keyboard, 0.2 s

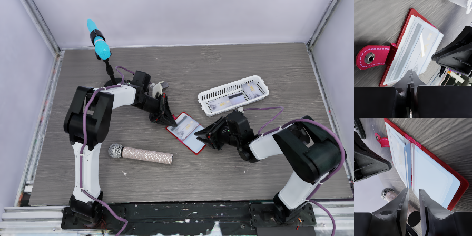R 63 928 449, -60 58 55, 42 82 -40, 14. L -33 931 502, 79 61 -5, 61 -79 -1, 0. Camera 960, -2 87 49, 100 2 0

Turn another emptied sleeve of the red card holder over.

R> a3 f4 w3 L> f2
